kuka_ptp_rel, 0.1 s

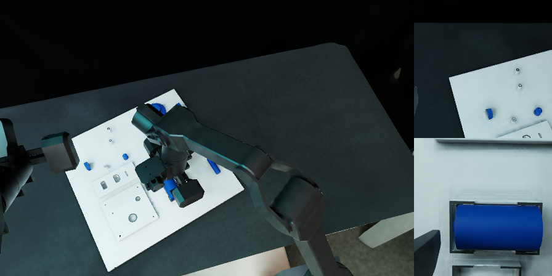R joints 37 123 100 -64 -12 -71, 322 31 61, -7 20 -98, 95 31 -1, 69. L joints 1 69 74 -43 0 -1, 354 258 294, 79 1 -62, 2 -100 1, 86. Camera 20 -1 807, 47 -10 -88, -23 -97 -2

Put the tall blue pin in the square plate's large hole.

R: PTP_REL {A1 0.06, A2 -0.12, A3 0.96, A4 -1.06, A5 0.00, A6 0.06}
R: GRIP(69.2)
